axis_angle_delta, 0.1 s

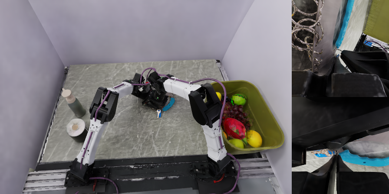R 359 -82 34, 10 17 -98, 84 -54 -1, 2. L 374 -63 23, -23 -85 -48, -9 -47 88, 2. Camera -141 19 881, 57 -2 -82, -6 -100 -2

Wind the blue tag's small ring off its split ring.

right position: 0.2 0.2 0.3; rotation: 0.90 -0.43 0.09 1.2; gripper: 0.0
left position: 0.0 0.3 0.2; rotation: 0.01 0.87 0.50 2.8; gripper: 0.0
